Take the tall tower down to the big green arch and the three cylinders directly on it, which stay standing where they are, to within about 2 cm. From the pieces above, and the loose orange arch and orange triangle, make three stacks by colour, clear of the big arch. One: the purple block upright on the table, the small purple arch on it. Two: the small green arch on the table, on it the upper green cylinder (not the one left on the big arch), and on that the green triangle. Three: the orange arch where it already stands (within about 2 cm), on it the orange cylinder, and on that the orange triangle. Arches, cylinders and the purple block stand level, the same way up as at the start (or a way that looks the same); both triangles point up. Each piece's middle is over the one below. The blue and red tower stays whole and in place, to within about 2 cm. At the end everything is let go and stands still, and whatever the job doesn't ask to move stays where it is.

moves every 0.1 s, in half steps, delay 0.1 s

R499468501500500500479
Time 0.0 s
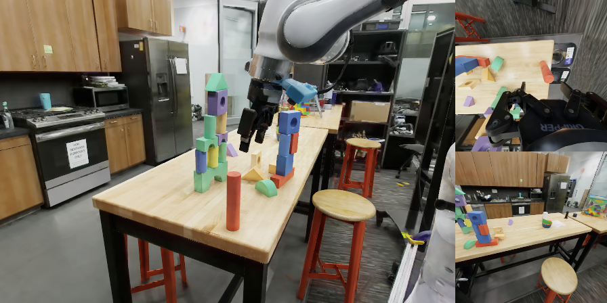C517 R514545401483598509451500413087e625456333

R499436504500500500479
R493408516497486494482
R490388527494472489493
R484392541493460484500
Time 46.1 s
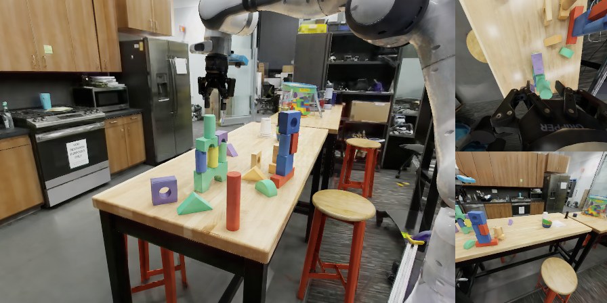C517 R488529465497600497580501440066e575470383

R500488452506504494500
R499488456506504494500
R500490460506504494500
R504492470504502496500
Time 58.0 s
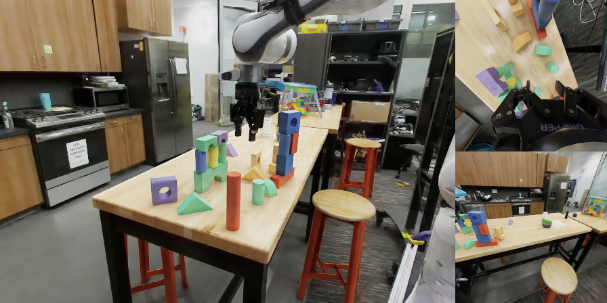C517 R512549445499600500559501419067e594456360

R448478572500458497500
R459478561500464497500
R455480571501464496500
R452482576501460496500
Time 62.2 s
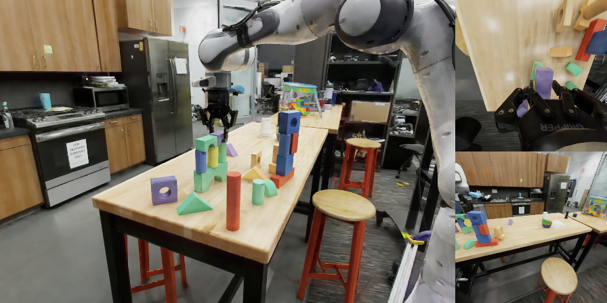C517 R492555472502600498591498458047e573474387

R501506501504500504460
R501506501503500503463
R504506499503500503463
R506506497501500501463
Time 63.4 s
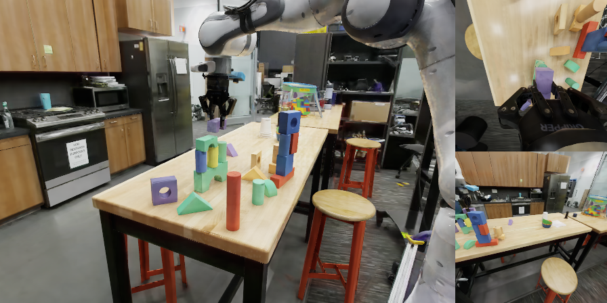C517 R489542471499600502589502454037e574472384

R422480462496528499490
R419506462494530497490
R419518464494532497490
R417524462494534497490
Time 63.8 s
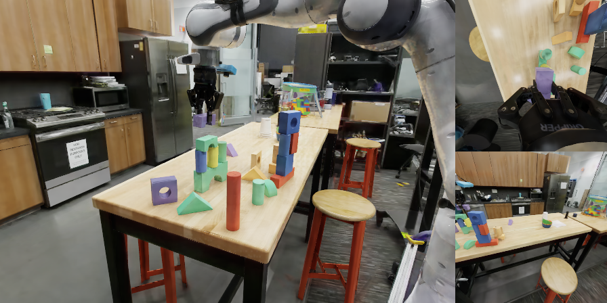C517 R479539463498600502582503443037e570473382

R434516470497528497490
R436514465497530497490
R436514459499532499490
R431516450499536499490
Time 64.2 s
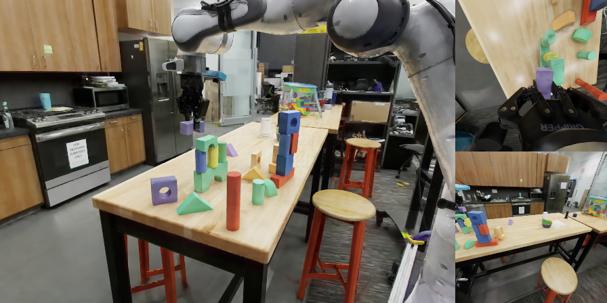C517 R470543457499600501574501432037e565476382

R439510462500528500490
R441514457500528500490
R444518452501532501490
R442522442501534501490
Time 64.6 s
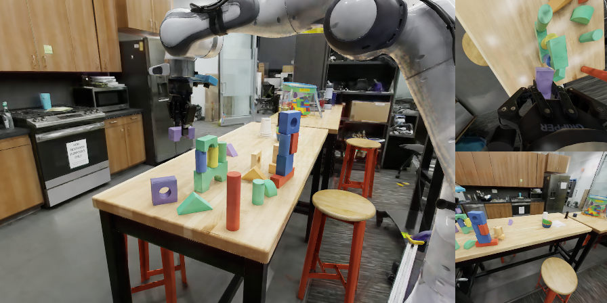C517 R462547448499600500564501423037e562477380

R455518452500528500490
R460530452500528500490
R465542453500528500490
R463554449500530500490
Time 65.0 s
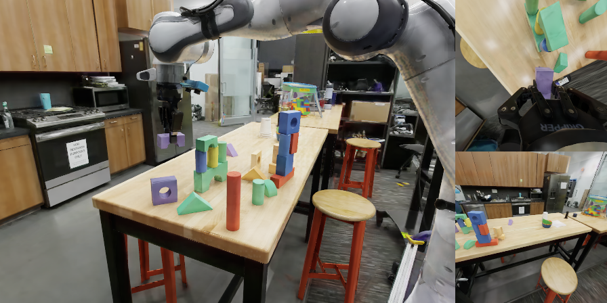C517 R455551440498600501554501416037e560478378

R470544459500524500490
R477546469501522499490
R483544483501518499490
R489544491501518499490
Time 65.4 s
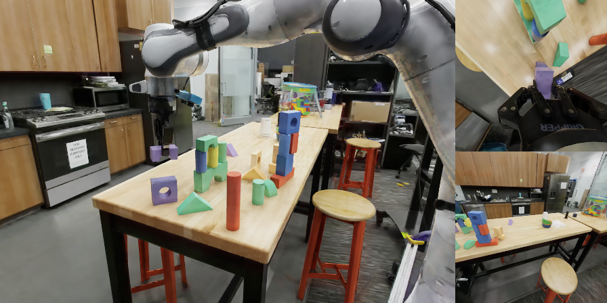C517 R451559433498600500545501411037e558478376

R490540496501516499490
R490534496501514499490
R490526499501510499490
R490520499501508499490
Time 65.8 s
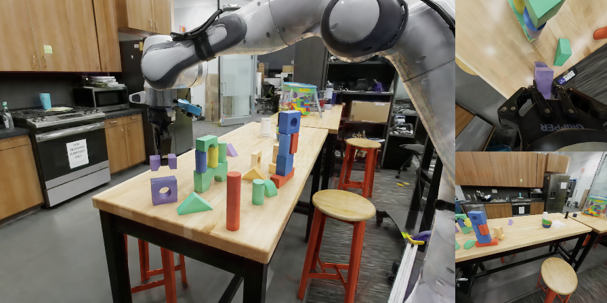C517 R451566432498600501540501409037e557479376

R490516501501506499490
R492516503
R490516504
R490516504
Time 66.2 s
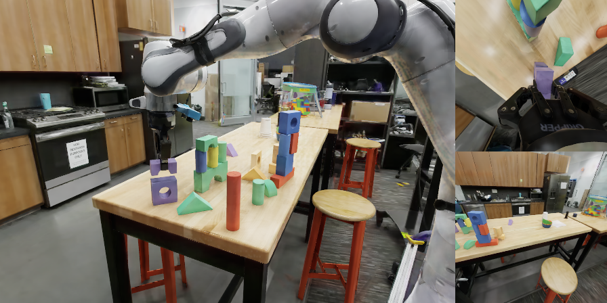C517 R451569431498600500540501408037e557479376

R490510504
R489506503
R490500504
R490498504
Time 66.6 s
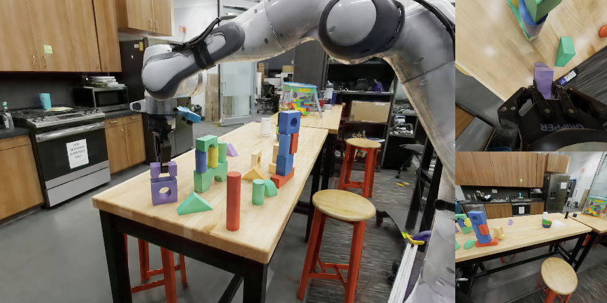C517 R451571431498600500540501408037e557479376

R490498504
R492498503
R490498501
R490498504
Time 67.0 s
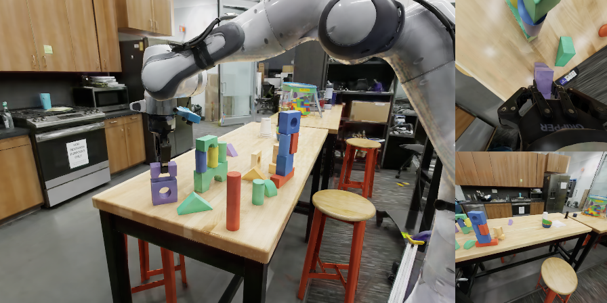C517 R451571431498600501539501408037e556480376

R490498504
R493498504
hold
hold
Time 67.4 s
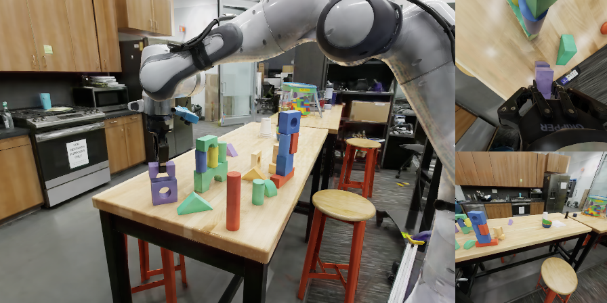C517 R449571432498600502538502407037e556480376

R504498499
R506498497
R506498497
R504498499
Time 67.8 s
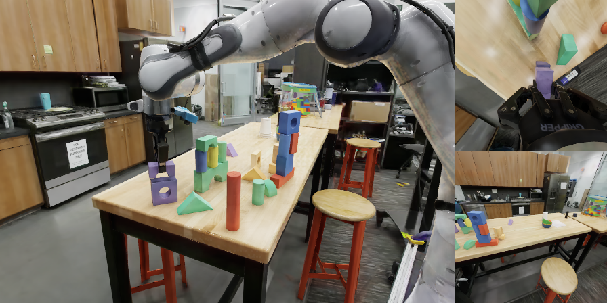C517 R449571432498600501538502407037e555481376

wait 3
R503504497
R506512497499500499490
R506516497
R506520497497500497490
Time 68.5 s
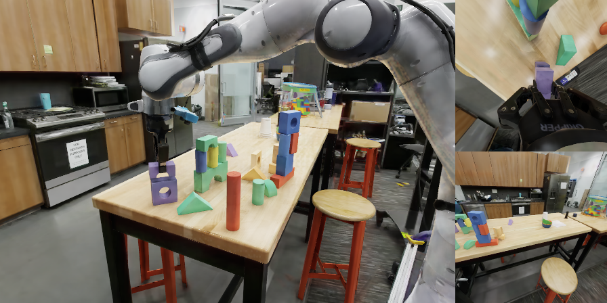C517 R450571432499600501538501407037e555481376

R506518497
R503516497
R501512499499500499530
R501508499500500500530
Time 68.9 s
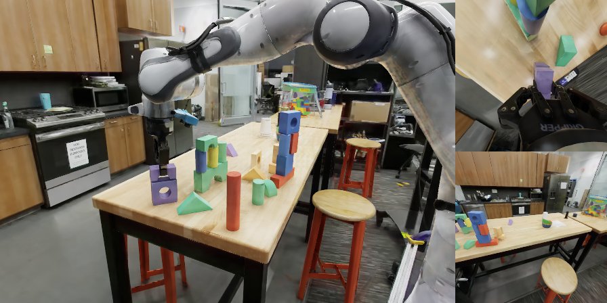C517 R450573431500600500538500407037e555482377

R500506500500500500530
R500504500500500500520
R500504500500500500510
hold
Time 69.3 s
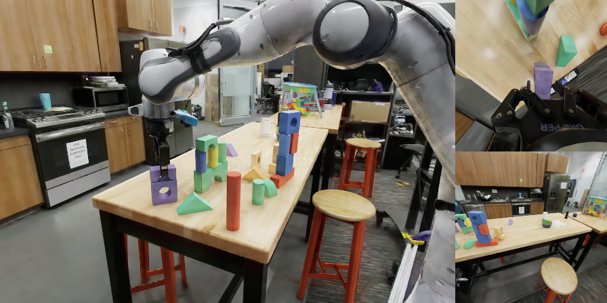C517 R450573431500600500538500407066e555482377

R500482500
R501460501
R518426513500494500500
R535400521500486500500
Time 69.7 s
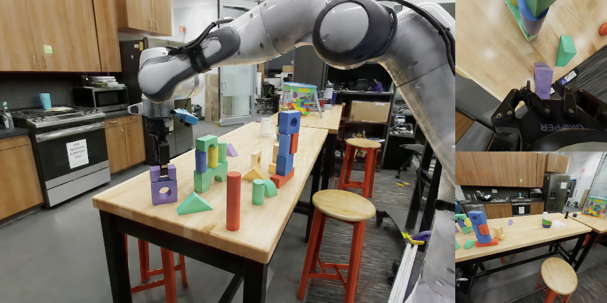C517 R450571432501600500538500407066e556481377

R559388534499470501500
R576388545499458501500
R588404548499450501500
R589418544497446500500
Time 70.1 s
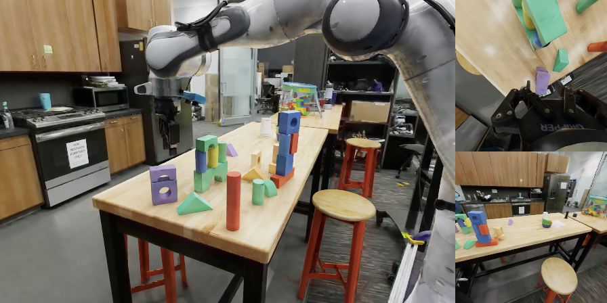C517 R457557438501600501549501413066e559477377

R588438537497446500500
R585450531496448501500
R569466519496458501500
R565478514496464501500
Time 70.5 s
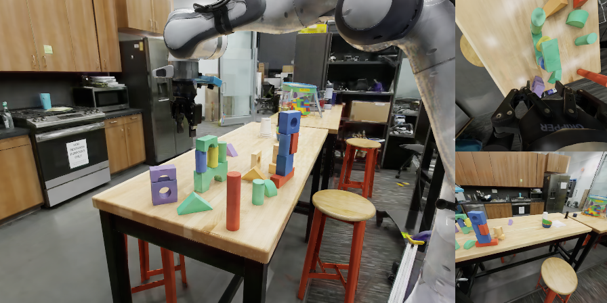C517 R468547447501600501569500427066e566473378

R558488507497468503500
R555492504497472503500
R548494503497476503500
R541494501497480503500
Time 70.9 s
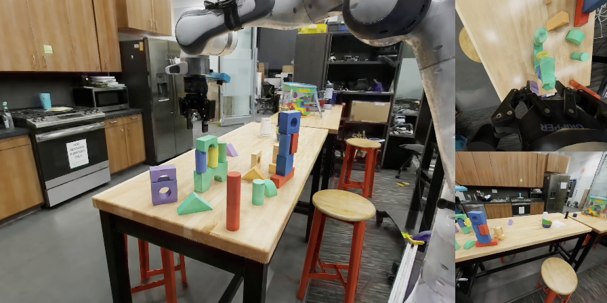C517 R476545452502600501578499437066e570471378

R531500497499482504500
R524506493499486504500
R521510490499486504500
R517512492499488504500
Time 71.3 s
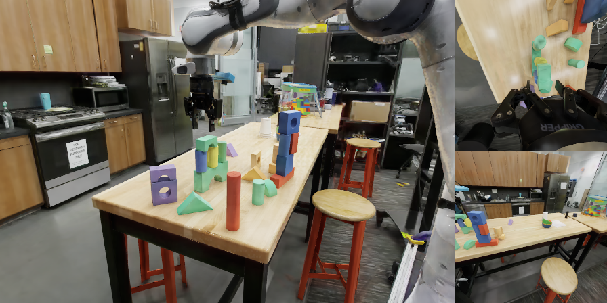C517 R480545454503600500582498443066e571470378

R514512494500488506500
R514512497501490507500
R510506496501492507500
R510502493501492507500
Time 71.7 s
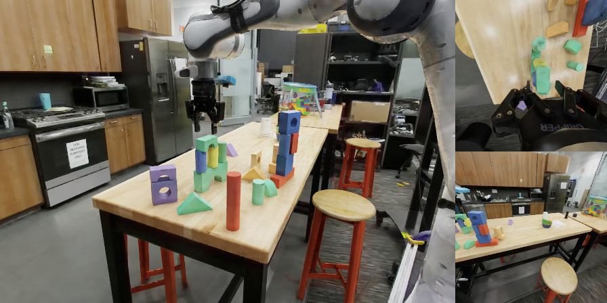C517 R482548454503600500584497445066e572469378

R506498492501494507500
R504496490501494507500
R504496490500496506500
R504496490500496506500
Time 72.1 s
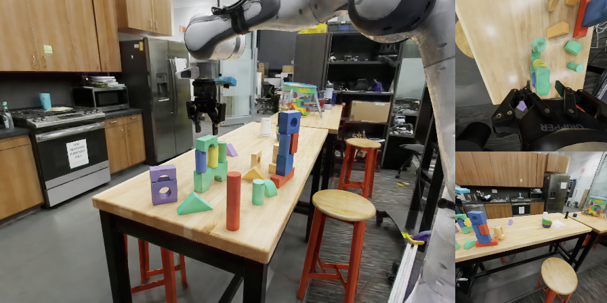C517 R482548454503600500584498446066e572469378

R504498490500496506500
R504500490
R503502492
R500504494
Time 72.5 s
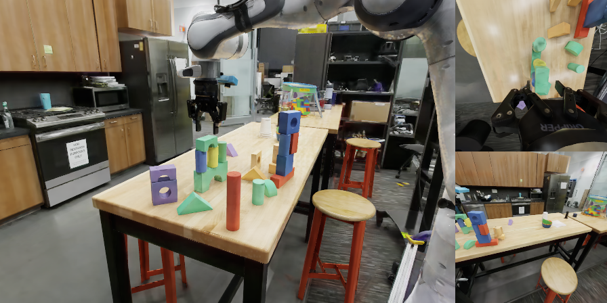C517 R483547454501600501585500448066e574468377

R497504497
R497502500
R497502503
R497500503
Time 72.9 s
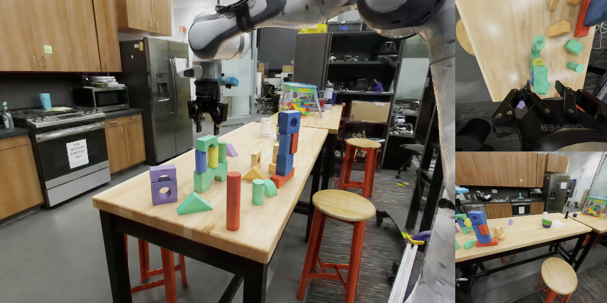C517 R483548453500600500585500448066e575467376

R497500503
R497500503
R497500503
R497500503
R497500503
R497500503
R496516504
R496532504
R496544504
R499552501
R500546500
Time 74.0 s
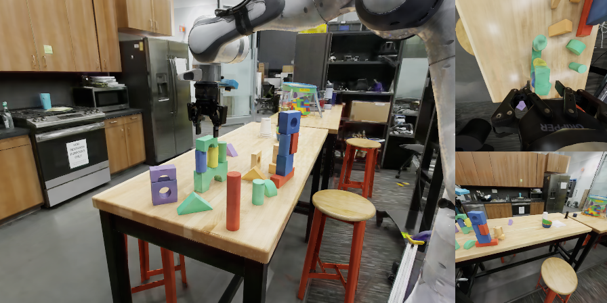C517 R483551453500600500585500448066e574468377

R501538499
R503524500500500500460
R503514500500500500460
R503508500500500500460
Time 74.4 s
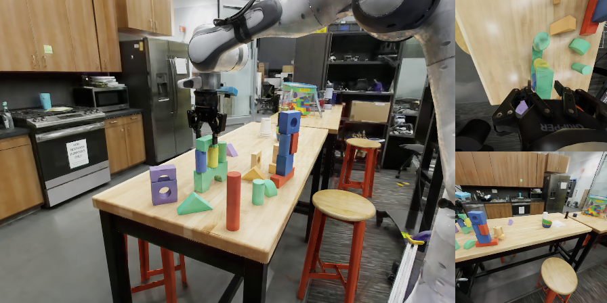C517 R482555453500600500585500448057e574468378

R503506500500500500460
R501506499500500500460
R501506499500500500464
R501506499500500500464
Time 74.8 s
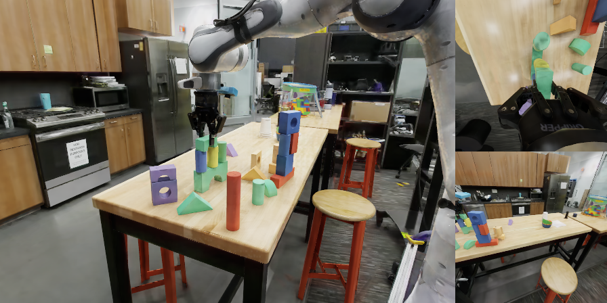C517 R482556454500600500585500448036e574468377

R501506499499500499464
R504494496
R507482496
R523474480500506500490
R540466466500512500490
R561476448500526500490
R575488434501538499490
R564492445501534499490
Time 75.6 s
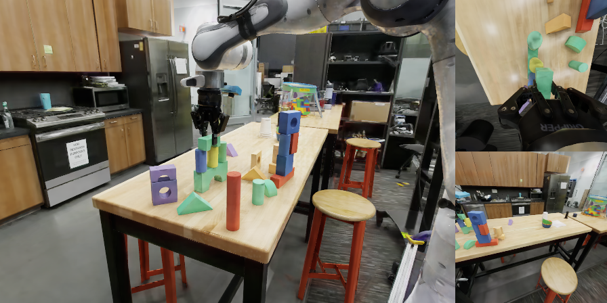C517 R487554449499600499581500441036e577465374

R558514451503538500490
R551534455503544503490
R545552460503550503490
R542562463503552500490
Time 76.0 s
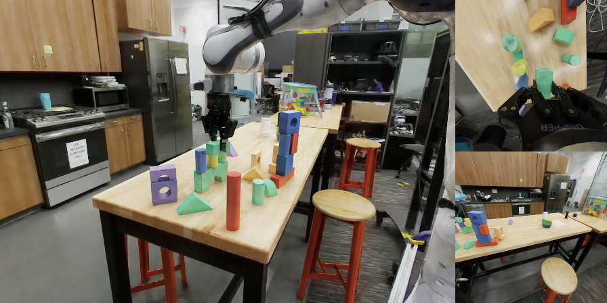C517 R493558444499600500570500429036e582461369

R535566468503554500490
R530566470503554500490
R526570475503554503490
R523568477503550503490
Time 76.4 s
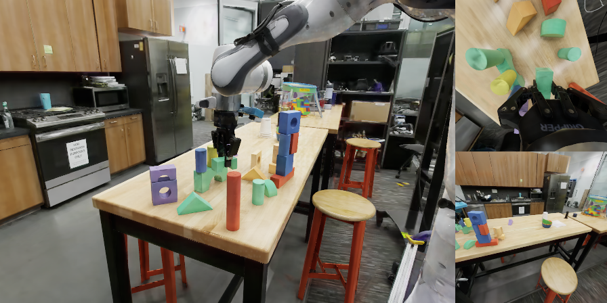C517 R498570440499600500550501413036e584460368

R516548482503538500490
R511542486503530500490
R503536492503526500490
R500536494503522500490
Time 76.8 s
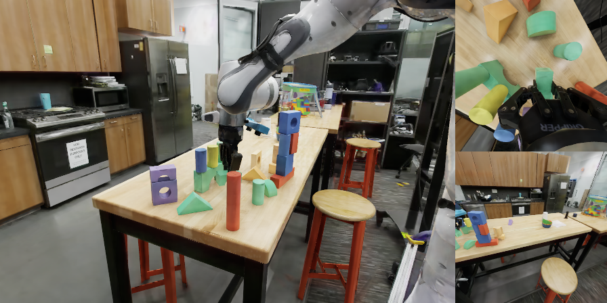C517 R501580437498600501533501406036e583461368

R499534496501518499490
R497530497501514499490
R494518500501510499490
R493514501503508500490
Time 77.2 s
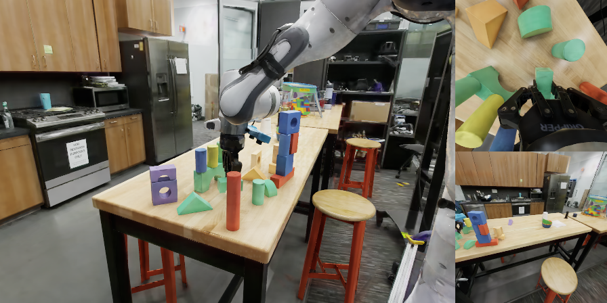C517 R502586436498600501526501403036e582461369

R492512503503506500490
R493512501
R493514501
R493516501
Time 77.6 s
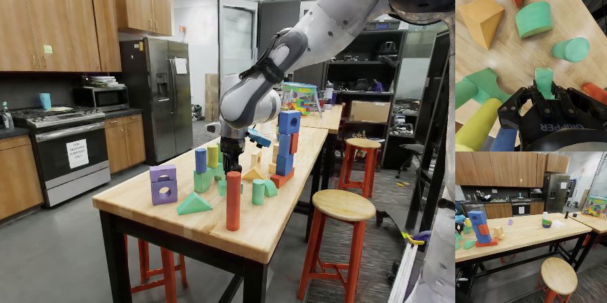C517 R502588436497600501525502403036e582462370

R492512503
R492506503
R492502503
R492498503
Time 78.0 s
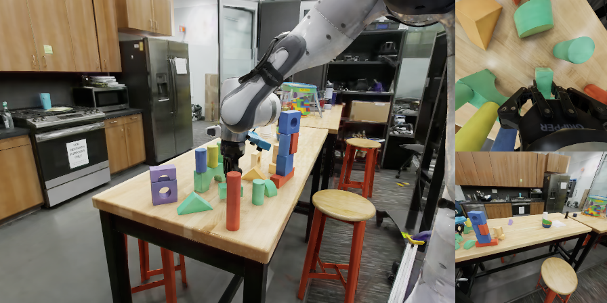C517 R502590436497600501524502403036e581462370

R492496503
R492496503
R493496504
R494496506
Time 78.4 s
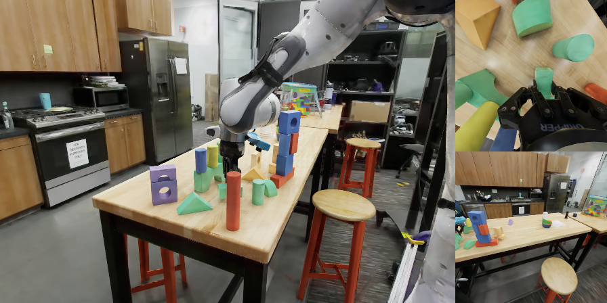C517 R502590436497600501523502403036e581462370

R497498506
R500500506
hold
hold
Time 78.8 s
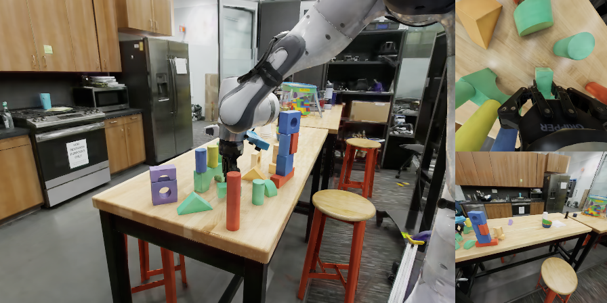C517 R501590437497600502523503403036e580462370

hold
hold
hold
hold
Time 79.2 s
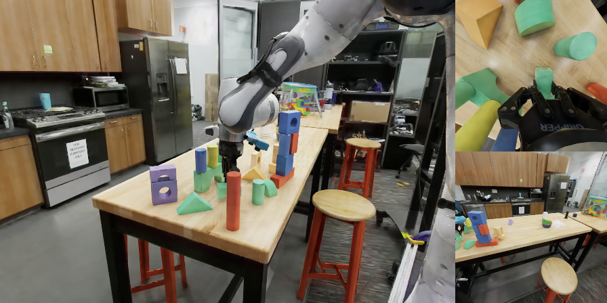C517 R501590437498600502523503403036e580463371

hold
R503504497497500497490
R506512494
R506516494
R506518494496500496490
R506516494
R504512496
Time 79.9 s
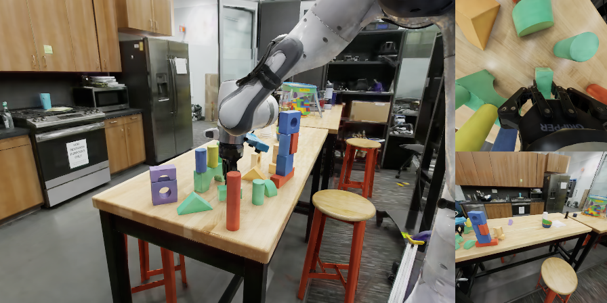C517 R502592436499600501523501403036e579463371

R503506497499500499530
R501502499499500499530
R501502499499500499530
R501502499499500499521
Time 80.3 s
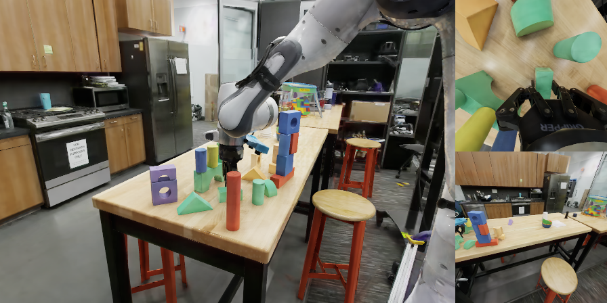C517 R502593436500600501523501403050e579463372

R501502499499500499511
hold
R501476499
R501454499
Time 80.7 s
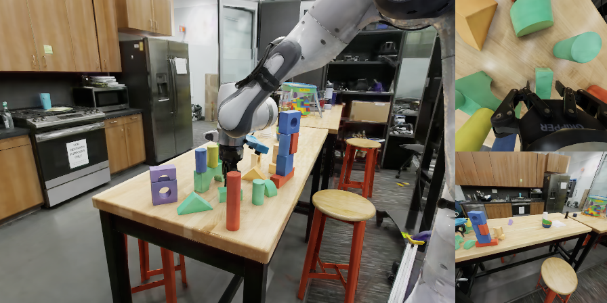C517 R502593436500600500523500403066e579463372

R516418496
R533390490
R571382480
R603386471
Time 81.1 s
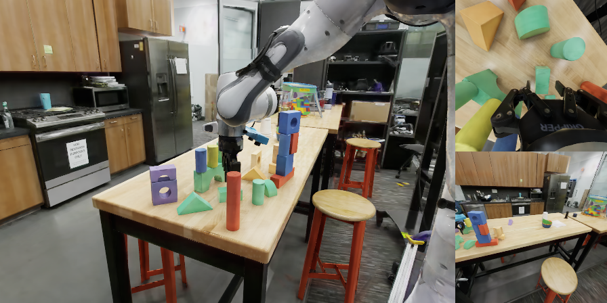C517 R503585436501600499523499403066e582461369

R610420466
R603454462
R584480462
R567494465
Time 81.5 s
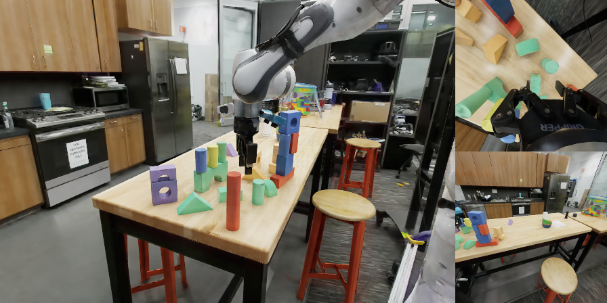C517 R515572435502600500521500402066e592456361

R550498470500496503500
R537504477501496504500
R528508483501494504500
R524514487501494504500
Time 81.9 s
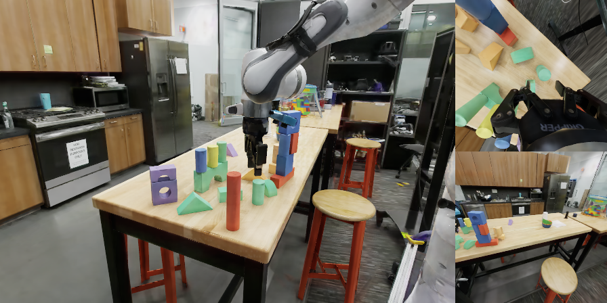C517 R521572432503600499521499402066e596455357

R521516490503496506500
R518518493504496507500
R514516494504496507500
R513512496504496507500
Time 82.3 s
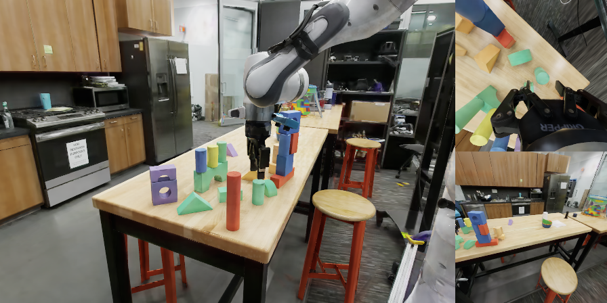C517 R523575431503600499521498402066e597455357

R510506496504496507500
R508502497503496506500
R508500497503496506500
R508500497503496506500
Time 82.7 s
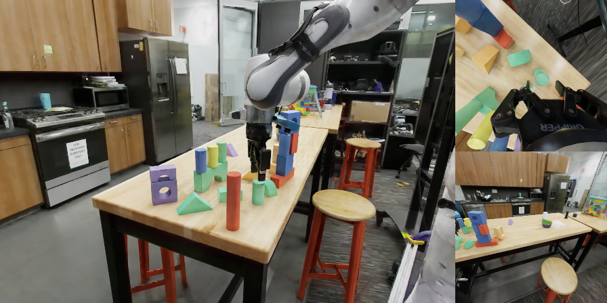C517 R523576431503600499521498402066e597455357

R508500497503496506500
R507500496503496506500
R506498494503498506500
R503496494
